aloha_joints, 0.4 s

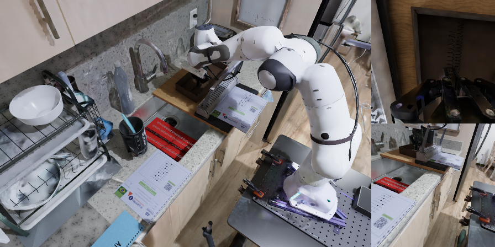R joints -3 37 -17 -89 11 127 67, 686 -206 218, 4 -2 -100, 100 -2 4, 9. Camera 157 654 1074, 38 -52 -77, -81 -59 0
[-0.052, 0.644, -0.295, -1.545, 0.193, 2.220, 1.167, 0.11]

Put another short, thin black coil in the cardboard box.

[-0.078, 0.698, -0.271, -1.501, 0.229, 2.248, 1.129, 0.23]
